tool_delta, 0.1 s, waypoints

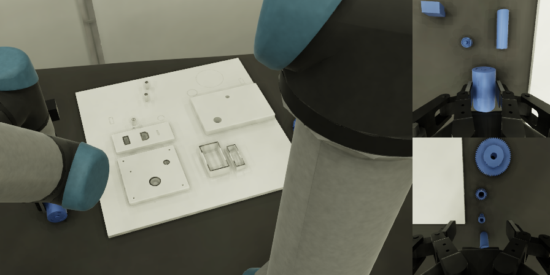R 221 645 587, 0 100 1, 95 0 32, 73. L -264 685 494, 0 100 0, 95 0 32, 31. Camera 716, 0 73 68, 100 0 0

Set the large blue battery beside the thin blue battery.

R499501511499499501501 L501500501500500500469
